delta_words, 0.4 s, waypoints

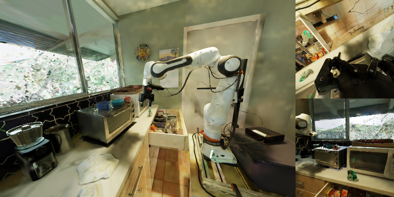R -25 228 711, -14 98 -15, -69 -21 -69, 88. Camera 503, -1 22 98, 100 5 0

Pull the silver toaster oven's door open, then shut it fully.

R left 40 up 10 away 50 tipnear 17 cw 22 tipleft 18
